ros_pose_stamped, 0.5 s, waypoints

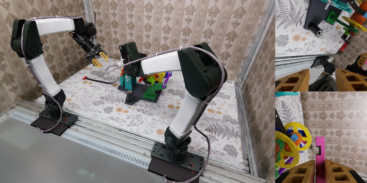R 299 -49 257, 97 5 -23, 23 -3 97, 11. L 253 161 231, 5 -70 -72, 54 -58 61, 35. Camera -405 -304 598, 76 31 -58, 38 -92 0
right_pose: {position: {x: 0.2988, y: -0.0487, z: 0.2569}, orientation: {x: 0.552, y: 0.558, z: 0.457, w: 0.419}}
right_gripper: {position: 0.0114}
left_pose: {position: {x: 0.2531, y: 0.1613, z: 0.2307}, orientation: {x: 0.885, y: 0.273, z: -0.083, w: 0.368}}
left_gripper: {position: 0.0346}

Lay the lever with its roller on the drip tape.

right_pose: {position: {x: 0.2543, y: 0.0267, z: 0.2129}, orientation: {x: 0.413, y: 0.621, z: 0.463, w: 0.479}}
right_gripper: {position: 0.0000}
left_pose: {position: {x: 0.2575, y: 0.1513, z: 0.2240}, orientation: {x: 0.819, y: 0.420, z: -0.199, w: 0.337}}
left_gripper: {position: 0.0352}
